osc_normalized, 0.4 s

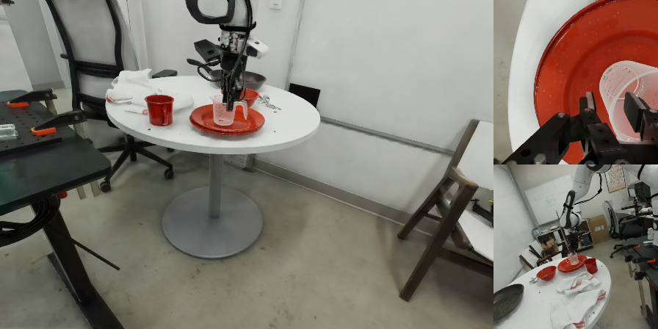R 578 -254 93, 5 14 -99, 44 89 14, 34. Camera 22 -762 341, 69 50 -52, 64 -76 11

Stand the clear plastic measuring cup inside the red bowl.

[0.001, -0.002, 0.001, 0.000, 0.000, 0.000, 0.23]
